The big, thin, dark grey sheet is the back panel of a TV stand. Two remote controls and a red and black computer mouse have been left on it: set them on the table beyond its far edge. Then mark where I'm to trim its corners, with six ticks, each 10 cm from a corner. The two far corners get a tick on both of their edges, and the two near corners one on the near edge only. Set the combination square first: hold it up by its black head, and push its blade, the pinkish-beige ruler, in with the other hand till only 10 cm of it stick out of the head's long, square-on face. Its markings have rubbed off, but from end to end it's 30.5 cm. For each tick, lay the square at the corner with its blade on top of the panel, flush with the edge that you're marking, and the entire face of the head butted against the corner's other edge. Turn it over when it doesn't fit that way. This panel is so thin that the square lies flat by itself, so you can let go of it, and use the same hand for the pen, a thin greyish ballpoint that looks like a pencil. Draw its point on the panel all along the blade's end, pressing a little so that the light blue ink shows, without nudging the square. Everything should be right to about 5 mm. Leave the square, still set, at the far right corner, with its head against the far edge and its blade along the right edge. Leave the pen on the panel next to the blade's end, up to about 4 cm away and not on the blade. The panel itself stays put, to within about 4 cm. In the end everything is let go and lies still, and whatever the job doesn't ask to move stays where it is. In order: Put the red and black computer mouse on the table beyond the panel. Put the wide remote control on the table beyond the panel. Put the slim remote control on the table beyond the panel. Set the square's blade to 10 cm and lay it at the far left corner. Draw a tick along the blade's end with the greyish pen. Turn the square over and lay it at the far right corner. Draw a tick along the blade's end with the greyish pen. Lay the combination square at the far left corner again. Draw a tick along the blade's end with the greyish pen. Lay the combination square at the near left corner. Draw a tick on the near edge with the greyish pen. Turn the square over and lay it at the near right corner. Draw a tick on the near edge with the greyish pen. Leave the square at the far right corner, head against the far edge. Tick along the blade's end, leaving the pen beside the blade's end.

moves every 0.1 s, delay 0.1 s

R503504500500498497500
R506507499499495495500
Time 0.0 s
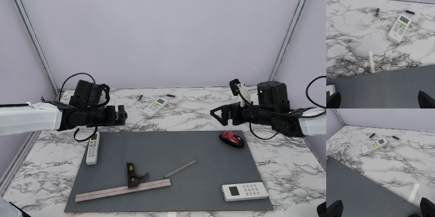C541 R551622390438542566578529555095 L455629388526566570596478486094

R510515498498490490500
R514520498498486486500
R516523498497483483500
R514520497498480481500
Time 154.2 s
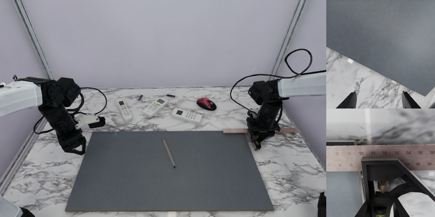C541 R592658383500600502600501499028 L431635357514599507552499415055

L505497507503498498500
L505497507503499499500
L504497505
L503497503
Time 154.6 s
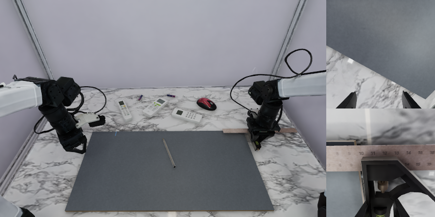C541 R592658382500600502600500499028 L431635359514599509554500416055

L502497502
L502498502
L501498502
L501498501
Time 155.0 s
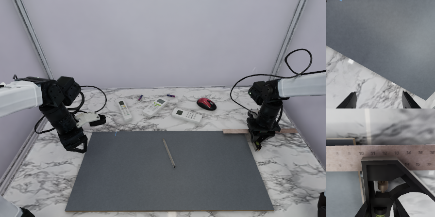C541 R592658382500600501600500499028 L431635359514598510554500416055

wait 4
R499500501
R498501501
R496504502
R494506502502499500490
R494506502
R495507503
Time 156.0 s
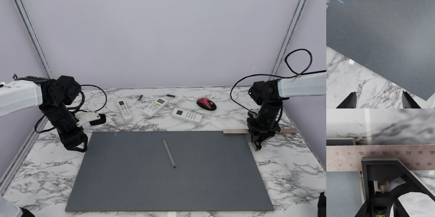C541 R592658382500600501600500498028 L432634359515598510554501416055

R496508502
R496508501
R496508500
R496508499
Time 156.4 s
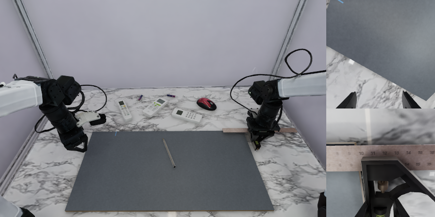C541 R592658383499600503600501498028 L432634359515598510554501416055

R496508499
R495508499
R495508499
R494507498
R495506498
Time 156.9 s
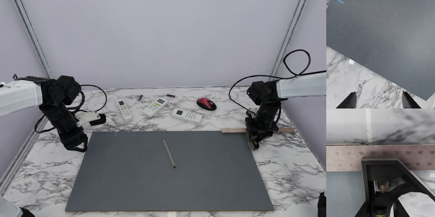C541 R590659383499600504600501499028 L432634359515598510554501416055

R496505499
R497504499
R499504499
R500504499
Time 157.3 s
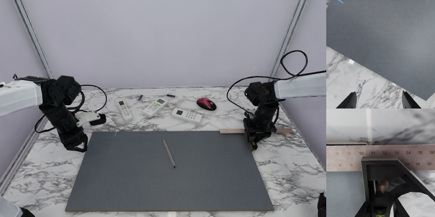C541 R589659383499600504600501499028 L432634359515598510554501416055

R500504499
R500503499
R500503499
R500503499
R500503499
R500503500
R500503500
R500503500
R500503500
R500503500
R500503500
R501500499
R502497499
R507496499
R512494500499501500490
R514494499
R514494499
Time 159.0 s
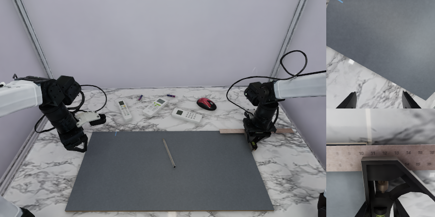C541 R589659383500600504600500499028 L431634359515598510554500416055

R512495499
R509497499
R507499498
R505501498
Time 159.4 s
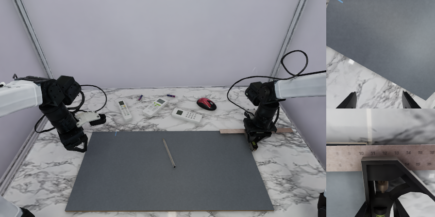C541 R589659383499600504600501500028 L431634359515598510554501416055

R505501498
R505502498499501499490
R504503498
R504503498
R505503499
R506503499
R506503499
R505503499
R504503499
R501503499
R498503498
R498502499
R499502499
R499502499
R499503499
R499503499
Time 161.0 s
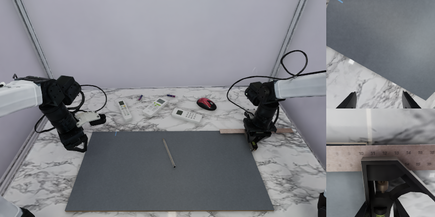C541 R589659383499600503600501499028 L431634359515598510554501416055

R499502499
R500502499
R499502499
R499502499
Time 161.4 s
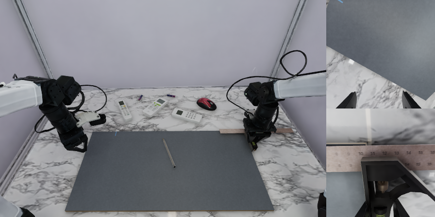C541 R589659383500600503600500499028 L431634359515598510554501416055

R500502499
R500502499
R500502499
R500502499
hold
R500502499
R501499499
R502496499
R506495499
R511493499499501500490
R513493499
R513493499
R511495499
R509496499
R507498499
R506501498
R506501499
R505501499
R504502499
R504503499
R504502499
R505503499
R505502499
R504502499
R503502499
R501502499
R499502499
R499502499
R499502499
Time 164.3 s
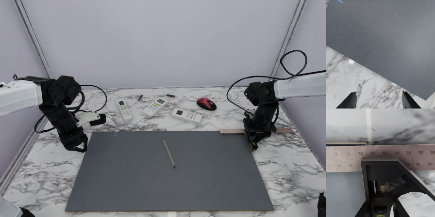C541 R589659383500600503600501499028 L431634359515598510554501416055

R499502499
R499502499
R499502499
R499502499
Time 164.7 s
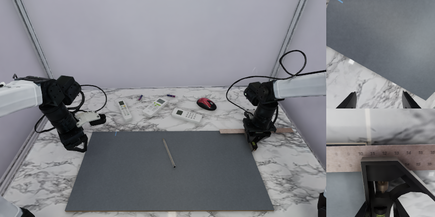C541 R589659383500600503600500499028 L431634359515598510554501416055

R499502499
R499502499
R499502499
R500502499
R499502499
R499502499
R499502499
R500502499
R500502499
R500500499
R501497499
R506495499
R511494499
R513494499
R513494499
R511495499
R509496499
R507498499
R505501499
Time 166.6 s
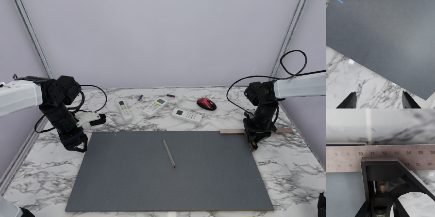C541 R589659383500600502600500499028 L431634359515598510554501416055

R505501498
R505502499499501499490
R504503499
R504503499
R504503499
R505503499
R505503499
R504502499
R503502499
R501502499
R500502499
R500502499
R499502499
R499502499
R499502499
R499502499
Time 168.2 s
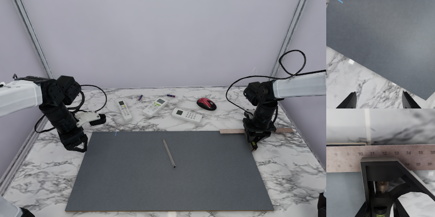C541 R589659383501600502600499499028 L431634359515598510554501416055

R499502499
R499502499
R499502499
R499503499
R499502499
R499502499
R499502499
R499503499
R499502499
R499502499
R502503500
R504503500
R505503499
R507504499498501501490
R506505499
R505505498
R505505498
R505505498
R505505498
R505505498
R503505498
R502505498
R500505498
R498505498
R498505498
R498505498
R499505498
R499505498
R499505498
R499505498
R499505498
R499505498
R499505498
R499505498
R499505498
R499505498
R499505498
R499505498
R499505498
R501504499
R503503499
R506502499
R509501499
R508501498
R509502498
R510503499
R510504499
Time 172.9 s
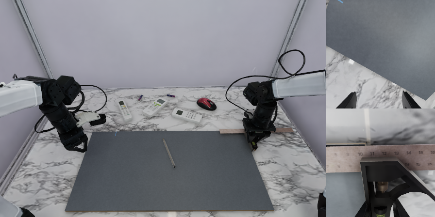C541 R589659383501600501600499499028 L431634359515598510554501416055

R510505499
R510505499
R510505499
R510505499
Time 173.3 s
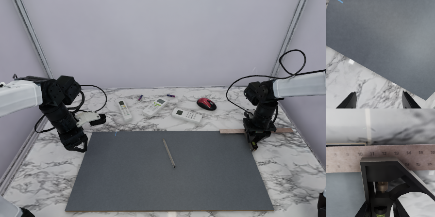C541 R589659383500600501600500499028 L431634359515598510554501416055

R510505499
R510505499
R510505499
R510505499
R510505499
R510505499
R510505499
R510505499
R510505499
R510505499
R508502498
R506499498
R506496498
R505492498
R508492498498501499490
R511492499
R512492498
R511492498
R511492498
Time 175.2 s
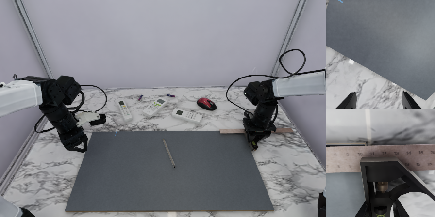C541 R589659383500600500600500499028 L431634359515598510554501416055

R511492498
R511492498
R511493498
R511493498
R510493498
R505492499
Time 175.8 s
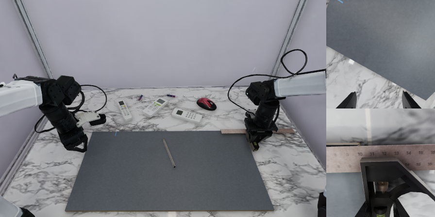C541 R593660382501600497600499497028 L431634359515598510554501416055

R496490502
R491490504504498502490
R492490505504499502490
R492491505504499502490
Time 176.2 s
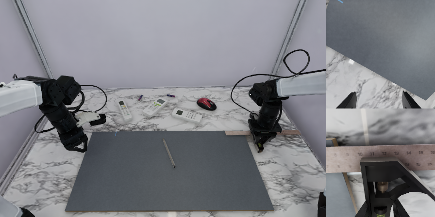C541 R594660381503600496600497496028 L431634359515598510554501416055

R493491505504499502490
R493491505504499502490
R496492505504500502490
R498494505503500502490
R499497504
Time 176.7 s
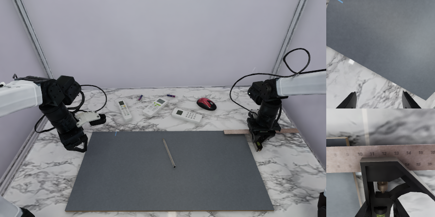C541 R593657382502600499600498497028 L431634359515598510554501416055

R499501503
R500502502
R500502502
R501502502
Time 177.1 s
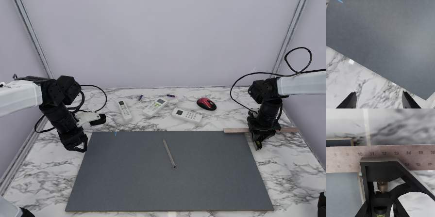C541 R592657382501600499600499497028 L431634359515598510554501416055

R500502502
R500502501
hold
hold
